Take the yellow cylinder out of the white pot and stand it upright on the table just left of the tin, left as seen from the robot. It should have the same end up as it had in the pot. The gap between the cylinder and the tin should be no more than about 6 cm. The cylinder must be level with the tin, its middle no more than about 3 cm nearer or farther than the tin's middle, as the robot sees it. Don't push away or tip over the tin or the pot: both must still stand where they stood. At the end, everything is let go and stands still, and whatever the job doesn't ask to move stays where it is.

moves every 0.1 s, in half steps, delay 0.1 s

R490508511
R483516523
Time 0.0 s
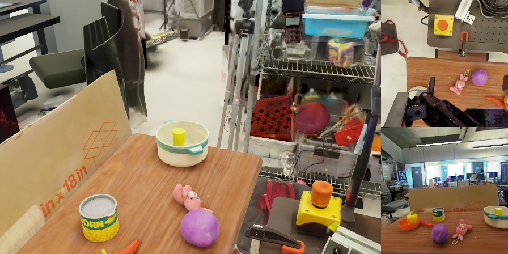C529 R539538384512599503474506404089e626457310

R461534551499502502500
R443550576499504504500
R419570605498506507495
R403582625498508507495
R391592636496508507488
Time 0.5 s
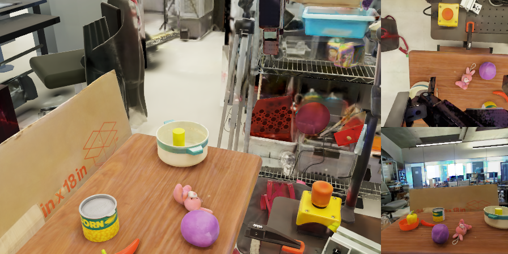C529 R532546393509600503471506404086e617455316

R387598641495506505492
R387602641497506505485
R387604643497506505492
R388608641498506507485
R390612640498506507492
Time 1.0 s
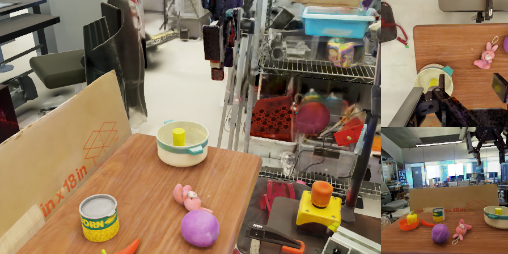C529 R515564415505600501466503406066e590457333

R398620636498506507490
R401628632499506506500
R416624611499504506500
R427618590
R445592563
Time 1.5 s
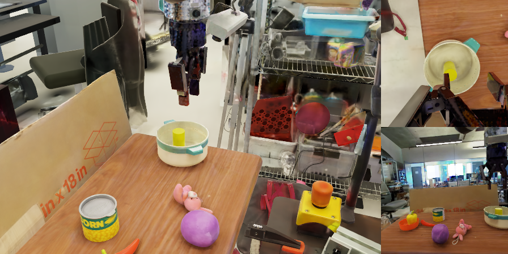C529 R500587435502600499461500408055e566469349

R459566543
R470532528
R478508518501498506500
R481494513501498506500
R484490510499500506500
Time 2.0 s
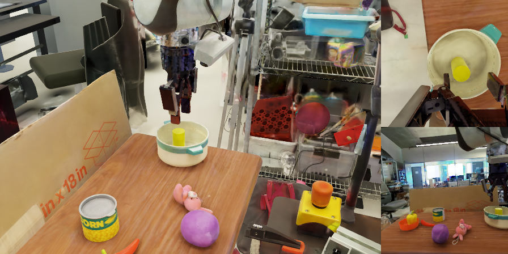C529 R496599440503600500461501408055e559478356

R486492510499500506500
R487494507499500506500
R489496507
R493498506
R497500503
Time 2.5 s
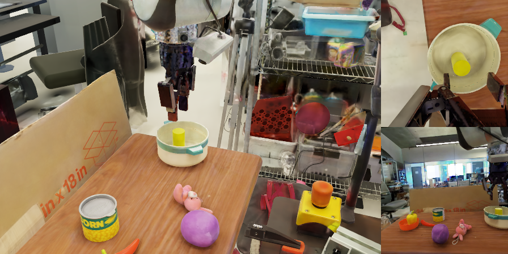C529 R495598441501600499461500408055e559478356

hold
hold
hold
R500516502
R501528504
R501552504
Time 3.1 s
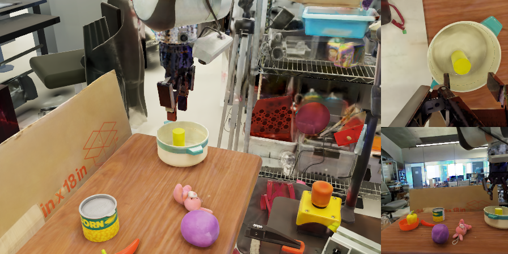C529 R494598441500600500461500408055e559479357

R503570503
R503572503
R502568501
R500552502
R498538500
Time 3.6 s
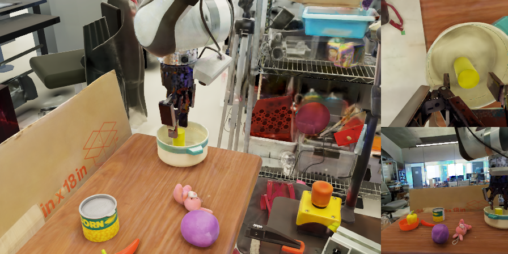C529 R495610442500600499461500408055e556483360

R499524502
R499516502
R499508502
R499504502
hold
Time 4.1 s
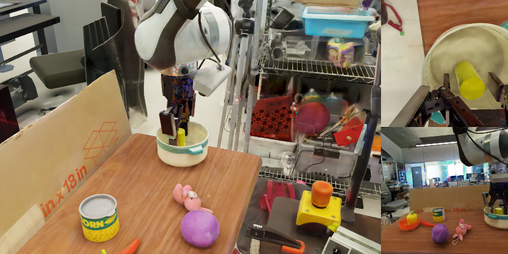C529 R495615442500600499461500408055e554486361

hold
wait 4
R500500500500500500460
R500500500500500500460
R500500500500500500460
R500500500500500500460
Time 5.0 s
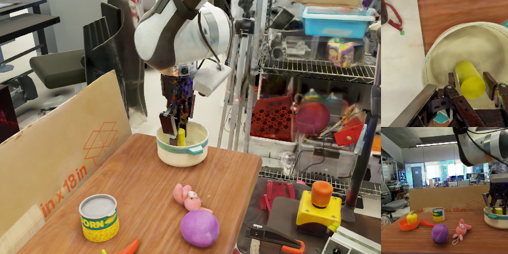C529 R495615442500600500461500408038e554486361

R500500500500500500468
R500500500500500500471
R500500500500500500471
R500500500500500500471
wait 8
R500488500
R500474500
R500444498
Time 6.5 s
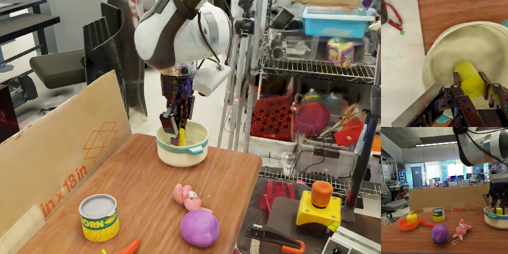C529 R494615442500600500461500408030e554486361

R501418494
R494390467
R487370439
R473388398499500494490
R462414363498502492490
